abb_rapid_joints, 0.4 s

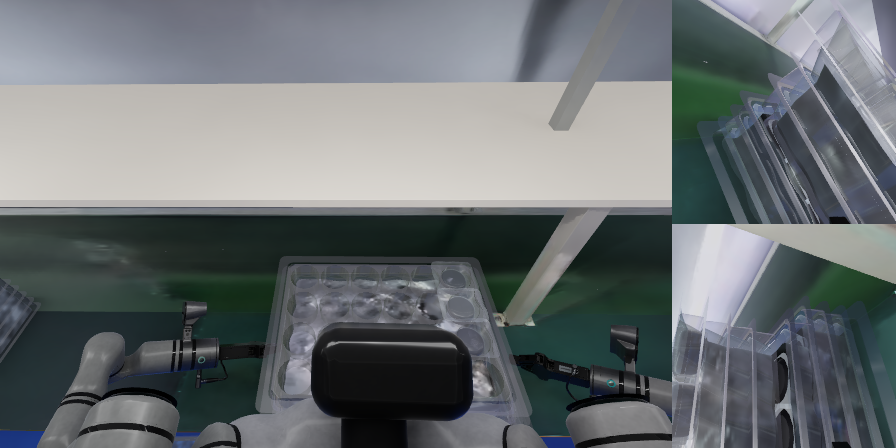R joints 1 83 -66 -29 -78 -105 133, 238 -352 98, 44 77 -45, -6 -48 -88, 0. L joints 8 -88 93 83 64 78 -138, 249 160 133, 25 -88 -39, -44 -47 77, 0. Camera -51 31 838, 69 1 -72, 1 -100 -1
T_ROB_R: MoveAbsJ [0.7,82.7,-65.6,-29.2,-77.6,-105.1,133.5], vmax, fine, tool0;
T_ROB_R: g_MoveTo 0.0;
T_ROB_L: MoveAbsJ [7.8,-88.4,93.3,82.7,63.6,78.4,-138.4], vmax, fine, tool0;
T_ROB_L: g_MoveTo 0.0;

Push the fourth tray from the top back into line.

T_ROB_L: MoveAbsJ [8.2,-89.9,94.7,85.5,64.6,77.0,-140.0], vmax, fine, tool0;
